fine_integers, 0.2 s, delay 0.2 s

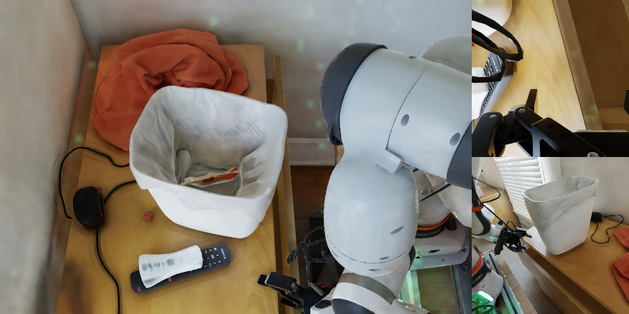R 277 147 -17, 71 -33 -62, -59 20 -78, 89. Camera 332 433 1022, 4 -51 -86, -100 -7 0
27708,14659,-1679,-14031,20507,-10373,8854

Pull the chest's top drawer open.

23685,14267,-2525,-12129,23055,-10462,8860
